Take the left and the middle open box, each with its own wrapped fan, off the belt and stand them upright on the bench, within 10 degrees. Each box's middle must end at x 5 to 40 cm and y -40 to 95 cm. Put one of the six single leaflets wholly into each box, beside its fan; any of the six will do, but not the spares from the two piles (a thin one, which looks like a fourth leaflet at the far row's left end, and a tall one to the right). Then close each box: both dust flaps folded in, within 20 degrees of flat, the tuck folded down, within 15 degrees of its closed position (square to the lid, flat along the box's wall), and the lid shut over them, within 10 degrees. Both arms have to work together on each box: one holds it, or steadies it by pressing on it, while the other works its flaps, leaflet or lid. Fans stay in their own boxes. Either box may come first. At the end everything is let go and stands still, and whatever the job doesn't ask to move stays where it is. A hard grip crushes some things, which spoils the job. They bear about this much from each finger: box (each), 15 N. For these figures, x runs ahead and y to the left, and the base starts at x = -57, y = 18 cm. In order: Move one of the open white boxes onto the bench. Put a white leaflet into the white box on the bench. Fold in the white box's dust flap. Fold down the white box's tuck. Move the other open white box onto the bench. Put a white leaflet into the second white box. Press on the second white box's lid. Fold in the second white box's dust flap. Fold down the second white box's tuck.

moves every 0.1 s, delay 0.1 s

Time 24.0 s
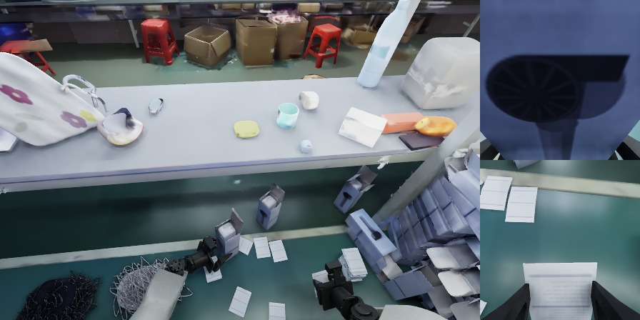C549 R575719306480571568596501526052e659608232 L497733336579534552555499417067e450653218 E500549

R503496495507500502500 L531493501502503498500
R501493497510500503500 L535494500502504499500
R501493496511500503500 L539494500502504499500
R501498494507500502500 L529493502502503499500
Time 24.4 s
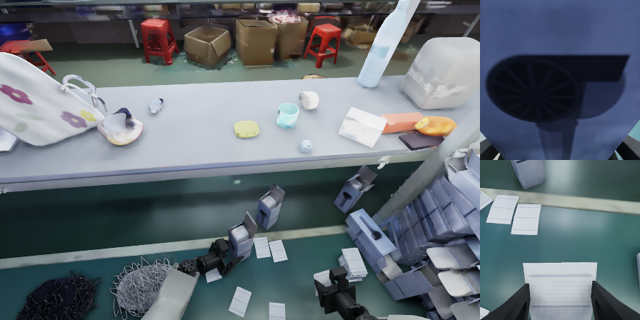C549 R575715305478560577596502527052e659608230 L508733335581534548551499414067e454654219 E500549

R501498494507500502500 L531494501502503498500
R501494497510500502500 L534496500501504499500
R500493497511500503500 L539495500502504499500
R500498495507500502500e499506489 L529492503502503498500
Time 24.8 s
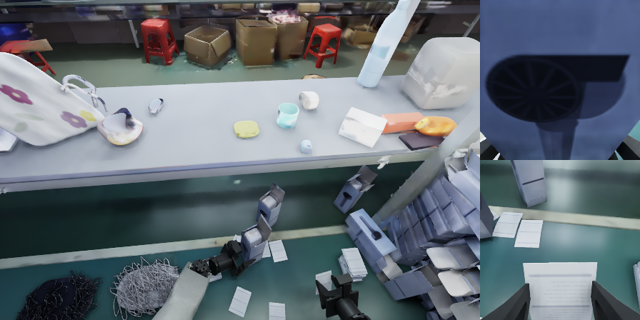C549 R575711305476548584596502527052e659609227 L520734333583534543547499411067e459654220 E500549

R501498494507500502500e498506488 L532492501502503498500
R500496492509499502500 L535494499502504498500
R500493495511500503500 L540495499502504499500
R499497497507500502500 L531493501502503498500
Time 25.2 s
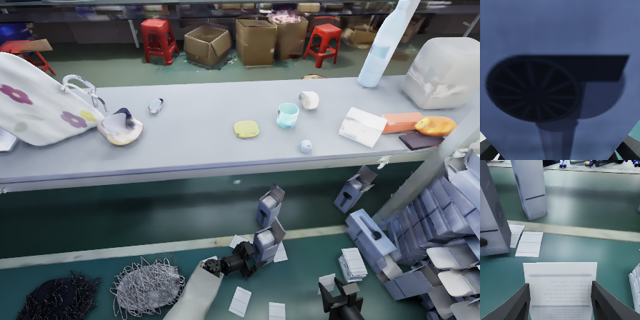C549 R577709303474536590596501527052e659610224 L531735331585534539542499409067e464654222 E500549

R498497497507500502500 L533491501501503498500
R498494497510500503500 L536494500501504498500
R499493496511500504500e494512483 L539495499501505499500
R498498495507499502500e495511481 L530492503502503498500
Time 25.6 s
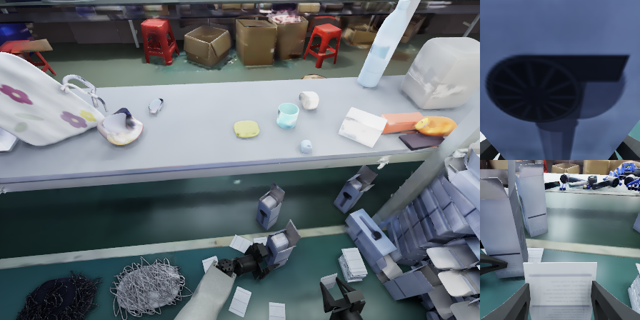C549 R577706302473524593596501527052e658612222 L543735329588534534537498407067e469654225 E500549

R499498492508500502500 L532491502502503498500
R499498490509500503500 L536493500502504498500e512498513
R498497492509499503500 L538495500502504499500e513497515
R498497496507499502500e492512480 L528493502502503499500
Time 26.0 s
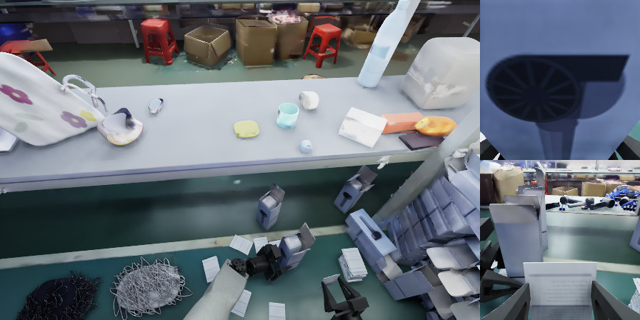C549 R577703301472510595596500528052e656615216 L555736327589534529531498405067e474653229 E500549

R499498498505500502500e491512476 L526493504502502498500
R499499495505500502500e491512476 L523496504502502498500
R497504488503500502500 L522497503501502498500
R496505488502500501500 L520496502
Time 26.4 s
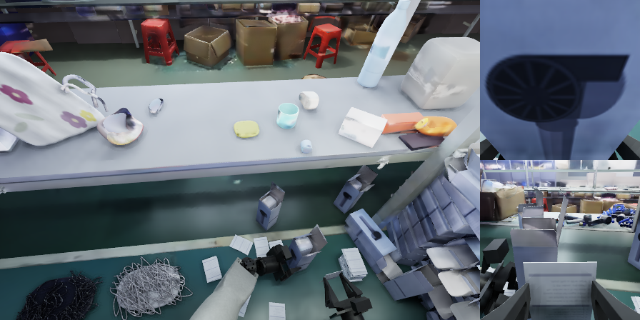C549 R577700302473501596596500527052e653618210 L562736327590534527530498404067e478651233 E500549

R497502495 L516498502502501498500e503498512
Re494507483 L511500503e501498514
Re494507481 L503502506
R500504496 L500501509
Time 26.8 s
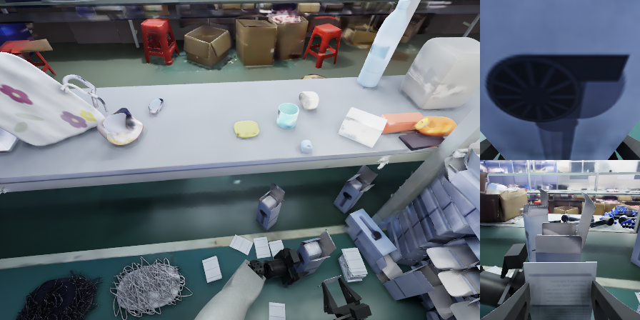C549 R578698304474498596596500526052e652620207 L568738325591532525527499404068e480650236 E500549

R497508490 L501502508
R496506492 L501503507
R501500503e494505486 L502503505
R502498507e495505487 L501502504
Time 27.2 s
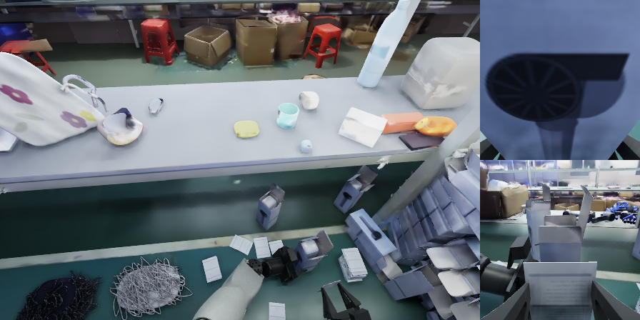C549 R576701300472500596596500528052e651621203 L567738327592530526527500404068e481649239 E500549

R500503497 L501502503
R496506492 L500501502
R500502499 L500501502e497501503
R502499503 L500502502e497501503
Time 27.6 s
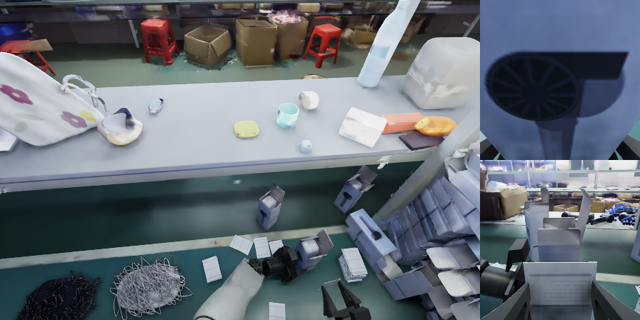C549 R576702298472501596596501528052e650621202 L568738327591530527528500404068e482649240 E500549

R502498505 L500500502
hold
hold
hold
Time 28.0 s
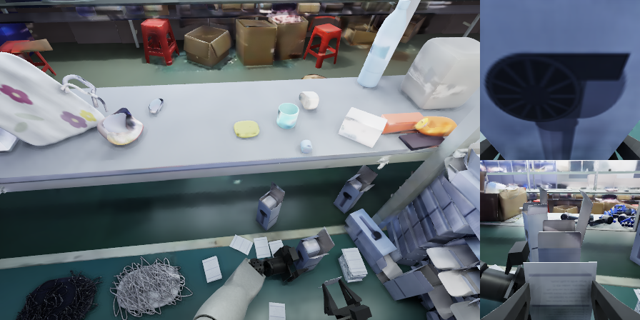C549 R577701300472500596596500528052e650622201 L568738327591531527528500404068e482649240 E500549

hold
hold
L499502501
L499502501
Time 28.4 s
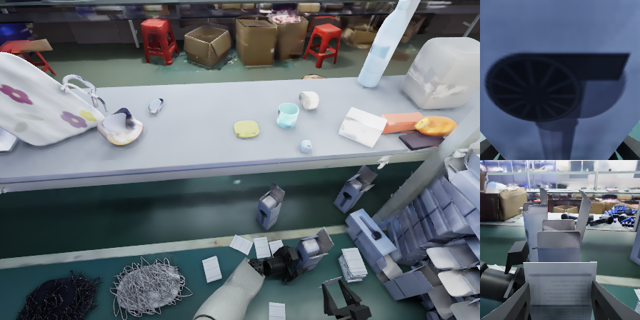C549 R577701300472500596596500528052e650622201 L568738327591531527528500404068e481649240 E500549

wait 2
R498494503503500498500
R496486505506500495500
R493475509510502492500
R489467511513502490500e487510479
R487464511514502490500e483513474
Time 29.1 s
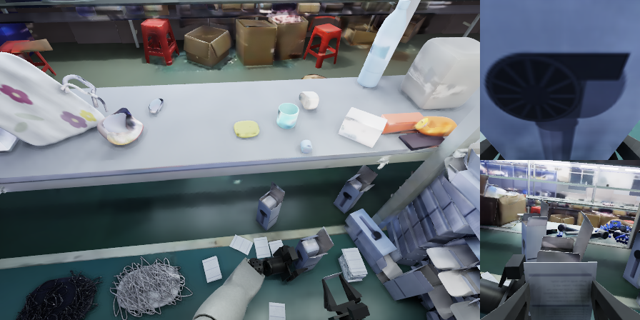C549 R575691305473490596596486526052e648623199 L568738328591531527528500404068e481649240 E500549

R486465507515503489500e481514474
R485474505512503490500
R484482507510502491500
R488490515509502493500e472521489
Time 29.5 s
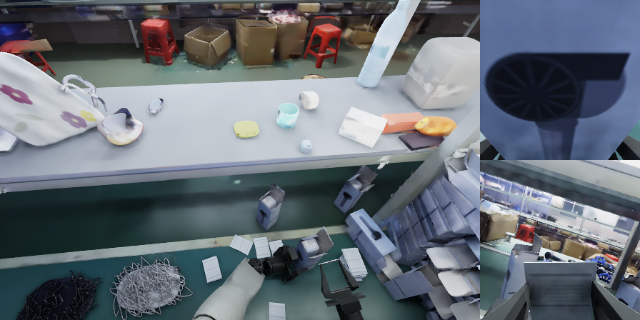C549 R569679307472476593592467519052e641628192 L568738328591531527528500404068e481649240 E500549

R491498519508502495500e464527488
R494511514504503498500e464525488
R492521505500501499500
R492524500497499500500
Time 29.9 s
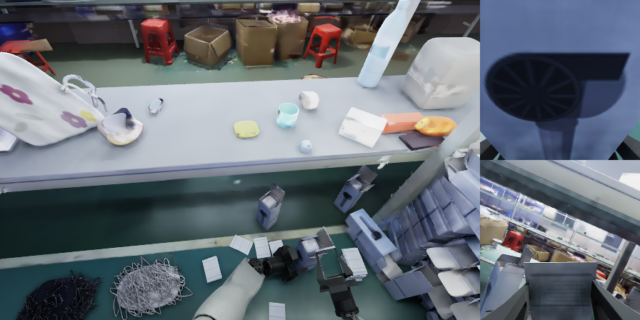C549 R567679315474470592591461513052e631635190 L568738328591531527528500404068e481649240 E500549

R497521504e480513495
R500517507498500500500e479512495
R502517507497502502500
R496514503494498507500
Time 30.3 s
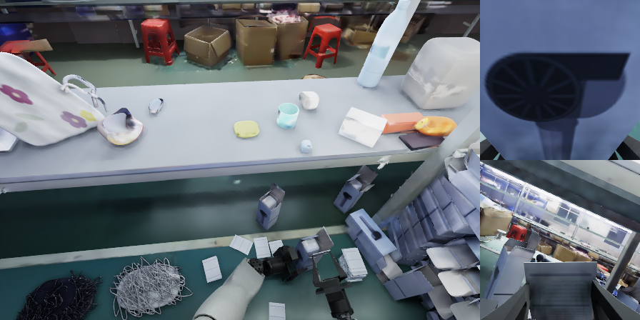C549 R567687317474474593591461514052e626638189 L568738328591531527528500404068e481649240 E500549

R500509504492496512500
R506504506491496514500
R508502508490496513500
R509501508489497513500
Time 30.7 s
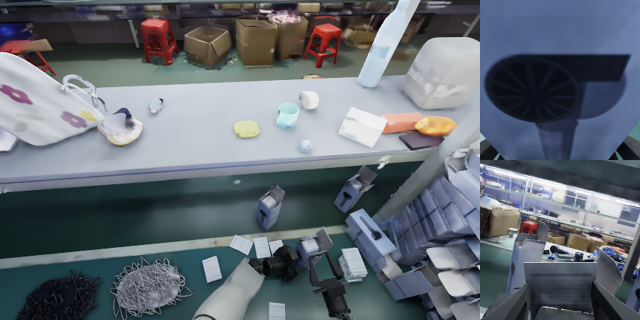C549 R567691318474482595595479522052e627638190 L568738328591531527528500404068e481649240 E500549

R508501509489497513500e514493504
R506500508491498510500e509496502
R504502504493499507500
R502501502497499503514
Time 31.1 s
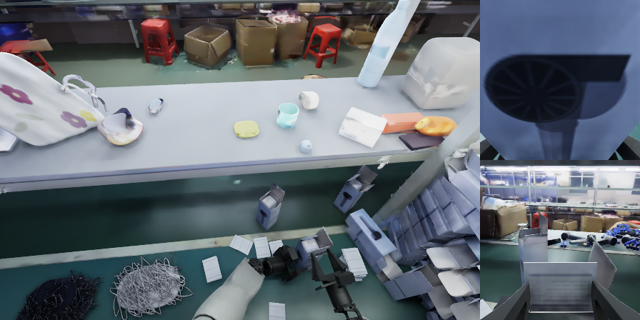C549 R570691321473492596596500528052e632635192 L568738328591531527528500404068e481649240 E500549

R501501501499499501509
hold
hold
hold
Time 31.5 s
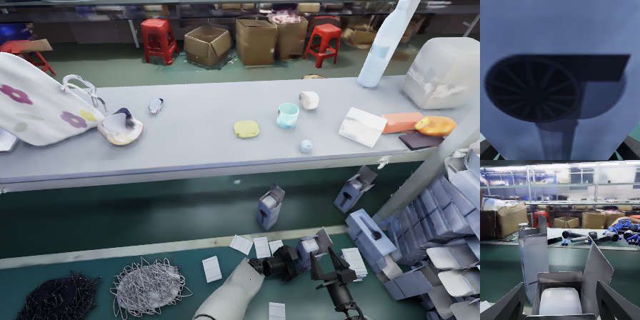C549 R570691321472493596596502528061e633635192 L568738328591531527528500404068e481649240 E500549

hold
R503501495497502499505
R505500491493504499505
R507501483488507499513
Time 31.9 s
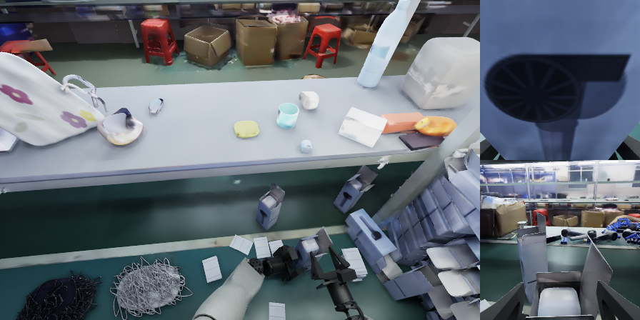C549 R570691320474497597597502526064e634633190 L568738328591531527528500404068e481649240 E500549

R509505479484508499511
R506504485489505499506
R506504492489505499506e502496489
R509506497486508498505e500498491
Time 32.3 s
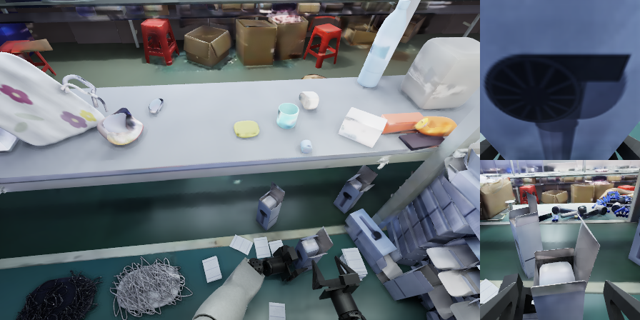C549 R573693315483517597599503517076e638629186 L568738328591531527528500404068e481649240 E500549

R509505496484510499508
R506506495485508499505
R503505495490505499500
R503505496492504500505
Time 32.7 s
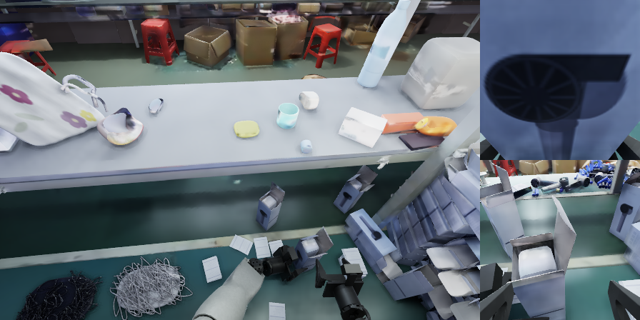C549 R576694314494535593600503505082e638628184 L568738328591531527528500404068e481649240 E500549

R505506497490505500505
R507505498489506499500
R503502499494504499500
R502502499494503499500
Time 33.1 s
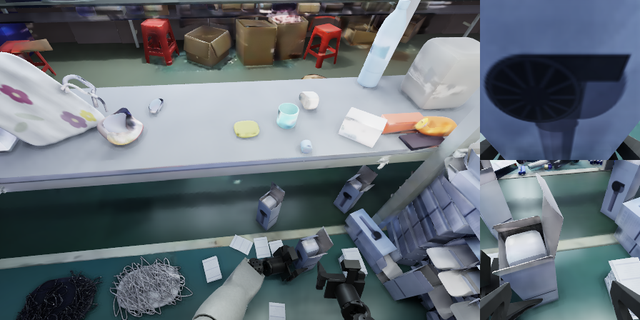C549 R579696313501547588600501498086e638629184 L568738328591531527528500404068e481649240 E500549

R503504498492504500500
R503503499495503500500e493506497
R500499502e493505496
R498501500
